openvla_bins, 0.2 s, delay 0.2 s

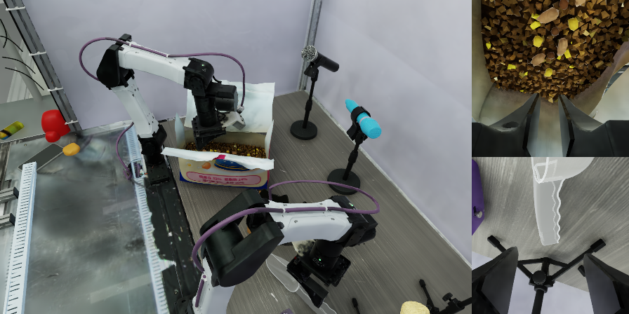R 210 319 746, -10 76 64, 68 -41 60, 71. L -113 -41 1008, 6 68 73, 22 70 -68, 17. Camera 843, 0 -70 -72

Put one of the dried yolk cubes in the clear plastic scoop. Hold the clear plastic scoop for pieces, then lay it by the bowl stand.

123 146 140 127 127 130 206 127 138 139 128 128 129 50
